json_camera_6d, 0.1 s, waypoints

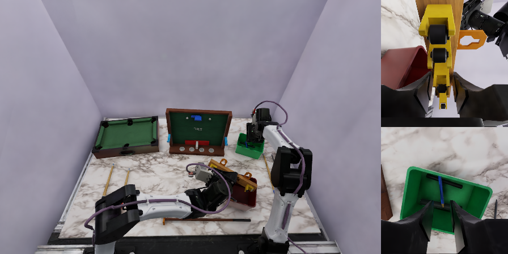R 336 76 970, 4 15 99, 100 7 -5, 32. L 175 210 739, 44 -39 81, 30 -78 -54, 32. Camera 840, 1 -68 -73
{"right": {"position": [0.336, 0.076, 0.970], "rotation": [0.079, -0.986, 0.148, 0.996, 0.071, -0.054], "gripper": 0.032}, "left": {"position": [0.175, 0.210, 0.739], "rotation": [-0.847, -0.481, 0.224, 0.301, -0.783, -0.544], "gripper": 0.032}}

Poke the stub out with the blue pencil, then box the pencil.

{"right": {"position": [0.333, 0.054, 0.943], "rotation": [0.043, -0.990, 0.134, 0.999, 0.041, -0.016], "gripper": 0.033}, "left": {"position": [0.115, 0.215, 0.747], "rotation": [-0.887, -0.393, 0.240, 0.312, -0.896, -0.316], "gripper": 0.000}}
